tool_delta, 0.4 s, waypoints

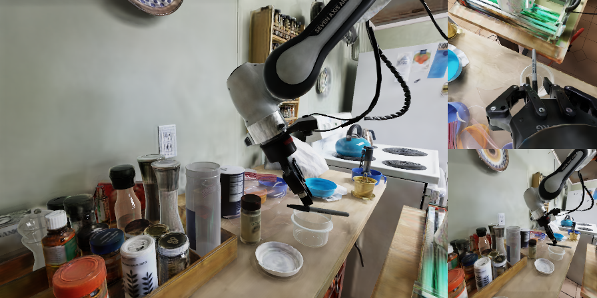R 202 225 499, 49 85 -16, -32 0 -95, 35. Camera 330, 0 21 98, 100 0 0

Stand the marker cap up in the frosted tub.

R498501532500496500501
